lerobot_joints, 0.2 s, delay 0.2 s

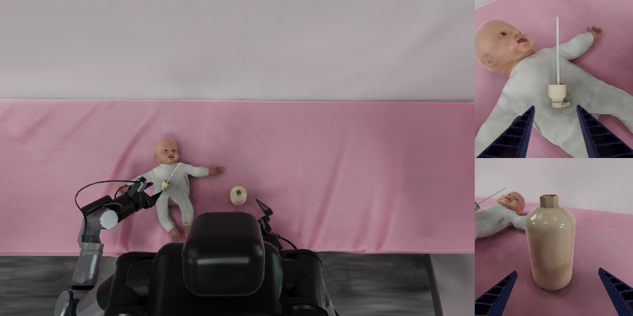R joints 27 -24 30 -95 2 -29 -88, 256 -99 73, 87 48 -12, 49 -87 4, 103. L joints 19 47 13 -113 83 51 139, 335 309 132, 59 -48 -65, -63 -77 0, 56. Camera 79 -49 1236, 34 -1 -94, -1 -100 0
{"right_j1.pos": 27.4, "right_j2.pos": -23.9, "right_j3.pos": 30.4, "right_j4.pos": -95.4, "right_j5.pos": 2.2, "right_j6.pos": -29.2, "right_j7.pos": -87.9, "right_grip.pos": 100, "left_j1.pos": 18.8, "left_j2.pos": 47.2, "left_j3.pos": 12.6, "left_j4.pos": -113.4, "left_j5.pos": 82.6, "left_j6.pos": 50.7, "left_j7.pos": 139.0, "left_grip.pos": 54}

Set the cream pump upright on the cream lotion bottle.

{"right_j1.pos": 26.0, "right_j2.pos": -23.7, "right_j3.pos": 31.6, "right_j4.pos": -92.8, "right_j5.pos": 1.5, "right_j6.pos": -31.9, "right_j7.pos": -86.7, "right_grip.pos": 100, "left_j1.pos": 18.8, "left_j2.pos": 47.5, "left_j3.pos": 12.3, "left_j4.pos": -113.4, "left_j5.pos": 82.9, "left_j6.pos": 50.3, "left_j7.pos": 139.0, "left_grip.pos": 55}
